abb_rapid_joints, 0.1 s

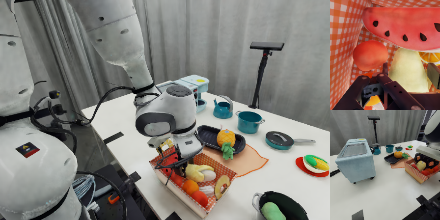R joints 26 9 -21 -158 38 172 40, 402 -11 55, 11 4 -99, 94 32 12, 62. Camera 100 -338 561, 50 73 -48, 80 -60 -8
MoveAbsJ [25.6,8.8,-20.6,-157.9,37.5,171.9,40.1], vmax, fine, tool0;
g_MoveTo 62.2;

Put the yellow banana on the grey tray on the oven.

MoveAbsJ [23.2,12.0,-17.5,-156.2,41.5,173.0,35.9], vmax, fine, tool0;
g_MoveTo 62.9;
